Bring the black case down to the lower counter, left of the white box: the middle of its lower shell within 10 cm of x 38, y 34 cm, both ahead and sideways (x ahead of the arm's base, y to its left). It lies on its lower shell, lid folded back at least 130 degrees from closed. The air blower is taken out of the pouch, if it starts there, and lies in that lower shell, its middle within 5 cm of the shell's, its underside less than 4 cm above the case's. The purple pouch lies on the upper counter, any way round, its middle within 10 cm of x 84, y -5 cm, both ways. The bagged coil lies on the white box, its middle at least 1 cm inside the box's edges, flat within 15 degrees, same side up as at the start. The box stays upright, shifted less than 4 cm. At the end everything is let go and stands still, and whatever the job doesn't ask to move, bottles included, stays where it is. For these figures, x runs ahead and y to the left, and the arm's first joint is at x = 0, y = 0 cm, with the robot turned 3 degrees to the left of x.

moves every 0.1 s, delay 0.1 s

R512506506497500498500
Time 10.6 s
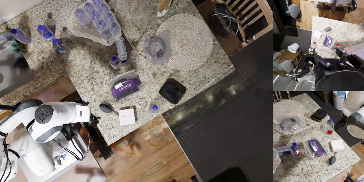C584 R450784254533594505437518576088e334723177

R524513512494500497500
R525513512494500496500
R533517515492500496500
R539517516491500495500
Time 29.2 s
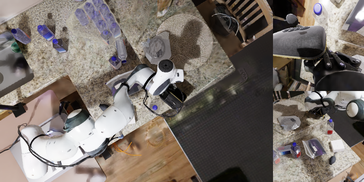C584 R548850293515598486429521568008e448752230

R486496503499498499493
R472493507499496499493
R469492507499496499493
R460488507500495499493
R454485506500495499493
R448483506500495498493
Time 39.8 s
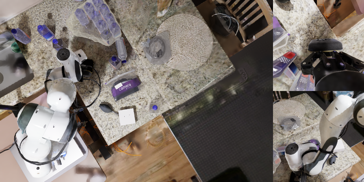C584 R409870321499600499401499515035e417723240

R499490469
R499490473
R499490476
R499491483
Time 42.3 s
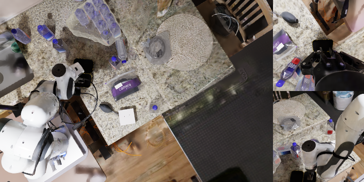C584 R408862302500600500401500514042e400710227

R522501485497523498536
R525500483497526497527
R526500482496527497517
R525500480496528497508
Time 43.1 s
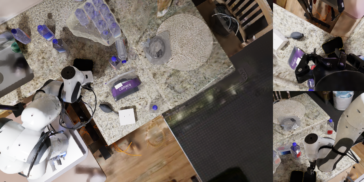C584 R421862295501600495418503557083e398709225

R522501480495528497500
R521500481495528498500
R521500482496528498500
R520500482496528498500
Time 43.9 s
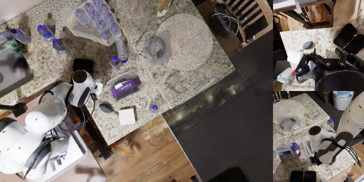C584 R434862284499599488458510590083e399709224

R517502481496528498500
R516503481496528498500
R515503480495528499500
R515503480495528499500
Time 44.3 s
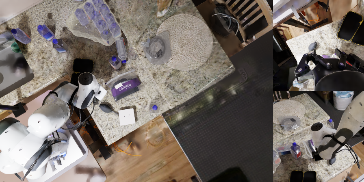C584 R439862280498599486484514598083e400709223

R515503480495528499500
R515506480496529499500
R514508479496529499500
R515513476496528500500
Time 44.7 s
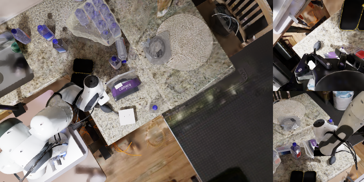C584 R445862274496599484511517598083e401709222

R514517476496526501500
R510518480496521501500
R507521484497515502500
R505522487497509501500
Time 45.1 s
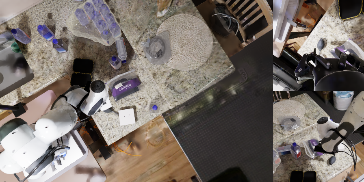C584 R449864268493598483533518593083e404710221

R504523489498506501500
R503522491498505501500
R503521493499504501500
R502520494499503501500
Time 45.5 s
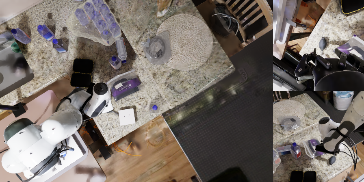C584 R451867265492598481538520590083e408712220

R502519495
R502519495500503500500
R501517496
R500515497
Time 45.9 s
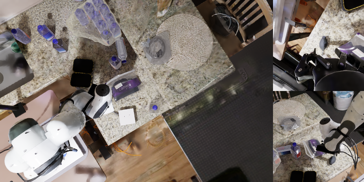C584 R452870263491598481540521589083e411713220

R499513499
R498511499
R498510500
R498509500
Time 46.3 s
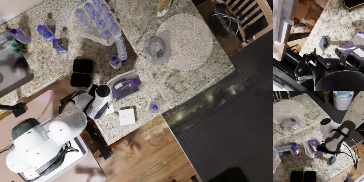C584 R452871263491598481541520589083e413713220

R499507500
R500504500
hold
hold
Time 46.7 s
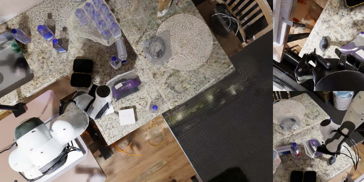C584 R451873263491598481541521589083e415715221

hold
hold
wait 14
R498500499
R496511497
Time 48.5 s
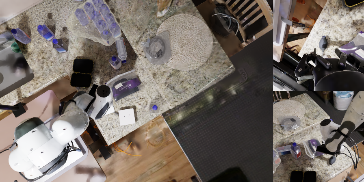C584 R452873263491598482542520589083e415715221

R494522495
R494532494
R493541496
R494542498
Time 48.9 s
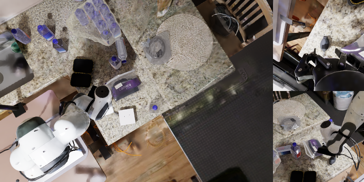C584 R451876261493598480541521589083e417716222

R495540499501502502500
R497533501
R501527503
R503519505
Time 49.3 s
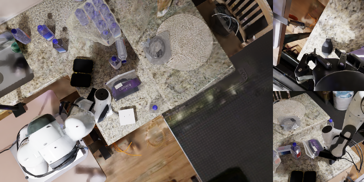C584 R449885258492598480541522589083e423720224

R504514505
R504511505
R504510505
R503509505501501500460
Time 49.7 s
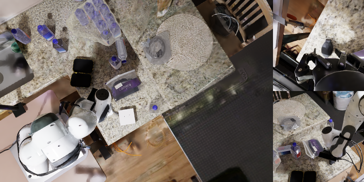C584 R449887259491598480541522589083e425722225

R502509504501501501460
R501507503501501501460
R501504502501501501460
R501501501500500500460
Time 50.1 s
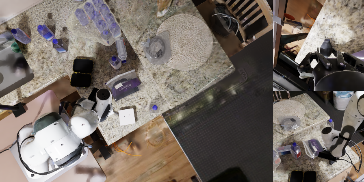C584 R449889260491598481542521588055e427724225

R500499500500500500460
R500499500500500500460
R500499500500500500460
R500499500500500500460
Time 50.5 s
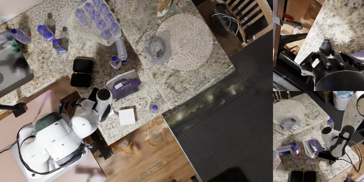C584 R450889260490598481542521588043e428724225

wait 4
R498486500
R497472501
R496454503
R494438501
R493434497
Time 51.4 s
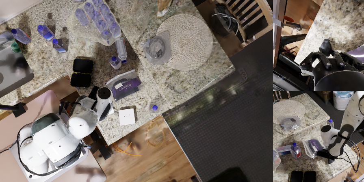C584 R450884263490598483543520588043e424721224

R492436493498498499490
R492454488497498499490
R491472485497498499490
R491486484497498500490
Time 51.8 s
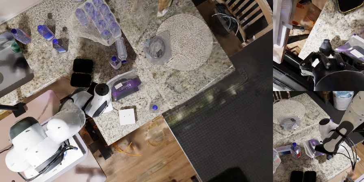C584 R450869266491598483543519588043e411713222

R491494485
R492496488
R494495489
R495495492
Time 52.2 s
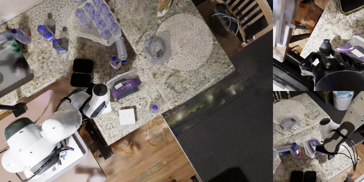C584 R449868264491598482543520588043e408711221

R497495494
R498496497
R499498499
hold
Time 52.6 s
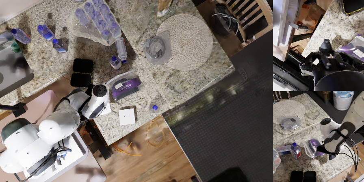C584 R448867262491598481542521588043e406710221

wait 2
R501501501
R501501501
R501501501
R501501501
R501501501
R501501501
R501501501
R501501501
R501501501
R501501502
R501501502
R501501502
R494498514501499500490
R486494527502498499490
R485494528502498498490
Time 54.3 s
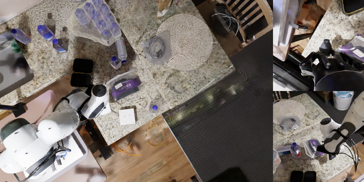C584 R448866263491598481542521588043e405710221

R480492535502497497490
R478491537502497496490
R476490541502498495490
R475490544503498495490
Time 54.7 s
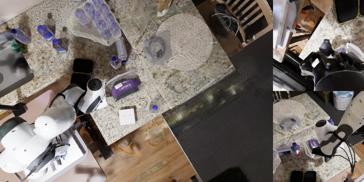C584 R442865272492598483538519591043e403710223

R474491545503498494490
R475492545503498494490
R475494545504498494490
R476497546504498494490
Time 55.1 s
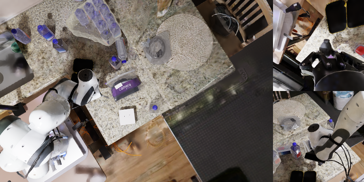C584 R435863285496599485535515592043e401710226

R476499546504497494490
R475501547504497495490
R474502548504497496490
R474503549504497496490
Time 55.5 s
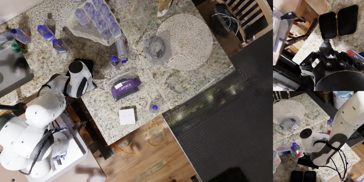C584 R428861297501599488532511594043e401711229

R474503549504497496490
R474503549504497495490
R475504548504498495490
R476507547504498496490
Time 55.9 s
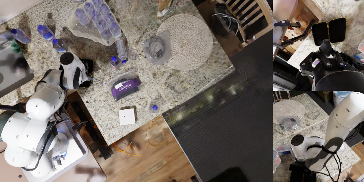C584 R420861311505600492529507596043e402713234

R477511546503498496490
R478514545503498496490
R480525539502498496490
R483535534501499497490
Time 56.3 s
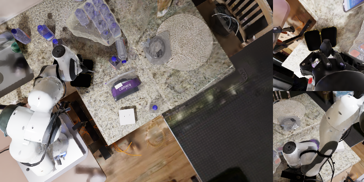C584 R413863323509600496525502597043e405717241

R485541529501499497490
R489544523
R492542519
R493537516
